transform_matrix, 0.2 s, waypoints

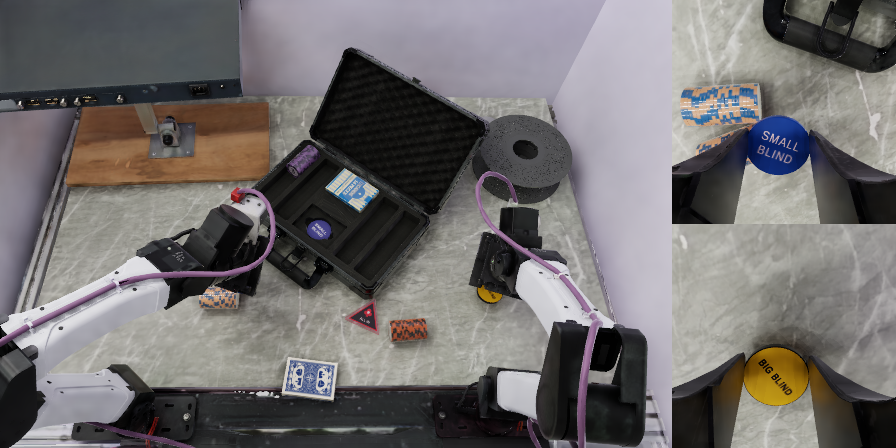R 242 -340 29, 45 -16 -88, -31 -95 1, 48. L 233 130 93, 55 -25 -80, -36 -93 4, 47. Camera -180 -10 958, 51 -3 -86, -1 -100 2
right matrix: 0.838 -0.311 0.449 0.242 -0.268 -0.950 -0.158 -0.340 0.476 0.012 -0.880 0.029; gripper: 0.048
left matrix: 0.755 -0.364 0.546 0.233 -0.270 -0.931 -0.247 0.130 0.598 0.039 -0.801 0.093; gripper: 0.047

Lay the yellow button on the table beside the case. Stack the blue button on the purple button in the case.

right matrix: 0.797 -0.401 0.452 0.272 -0.350 -0.916 -0.197 -0.362 0.493 -0.001 -0.870 0.032; gripper: 0.034
left matrix: 0.680 -0.463 0.568 0.292 -0.317 -0.885 -0.341 0.066 0.661 0.052 -0.749 0.124; gripper: 0.035
